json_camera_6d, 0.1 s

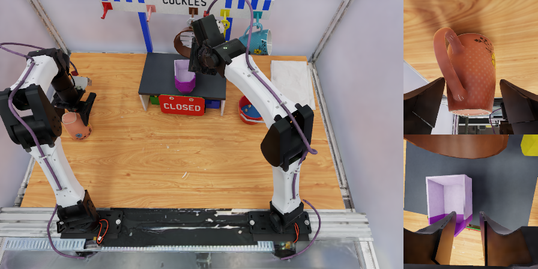R -12 -224 823, -23 -30 93, 96 7 26, 34. L -466 -54 901, -3 57 82, 99 14 -5, 84. Camera 855, 2 -46 -89
{"right": {"position": [-0.012, -0.224, 0.823], "rotation": [0.146, -0.952, -0.268, 0.963, 0.074, 0.260], "gripper": 0.034}, "left": {"position": [-0.466, -0.054, 0.901], "rotation": [0.143, -0.813, 0.564, 0.989, 0.136, -0.054], "gripper": 0.084}}

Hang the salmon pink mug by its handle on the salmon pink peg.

{"right": {"position": [0.026, -0.199, 0.799], "rotation": [0.069, -0.976, -0.205, 0.983, 0.032, 0.180], "gripper": 0.036}, "left": {"position": [-0.469, -0.045, 0.906], "rotation": [0.160, -0.821, 0.548, 0.986, 0.154, -0.058], "gripper": 0.085}}
